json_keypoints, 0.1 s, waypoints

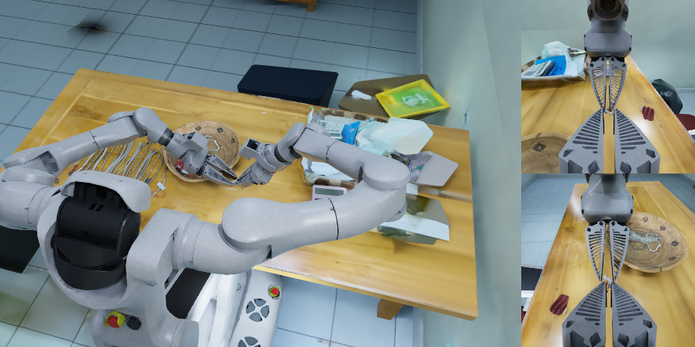R 443 -75 89, 3 57 -82, 100 -5 0, 9. L 442 -46 94, -4 -82 -57, -100 5 0, 21. Camera -274 -334 1150, 58 15 -80, 25 -97 -1
{"right": {"points": [439.5, -142.9, 188.0, 428.4, -74.3, 89.1, 457.7, -75.8, 89.1]}, "left": {"points": [446.7, 52.2, 163.0, 421.1, -45.0, 94.3, 462.4, -47.2, 94.4]}}

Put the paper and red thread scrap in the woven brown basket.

{"right": {"points": [439.2, -143.6, 187.6, 429.7, -74.6, 88.9, 456.4, -76.0, 89.0]}, "left": {"points": [446.0, 52.9, 161.8, 423.6, -44.3, 92.9, 457.6, -46.2, 93.0]}}
